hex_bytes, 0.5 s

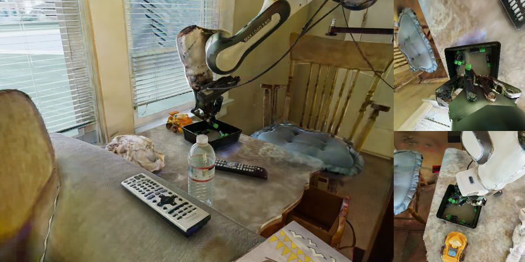R 63 366 936, 28 94 21, -80 35 -48, 13. Camera 449, 1 40 92, 100 -2 0

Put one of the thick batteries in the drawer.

80A80D81F7F27FA7F5FFA
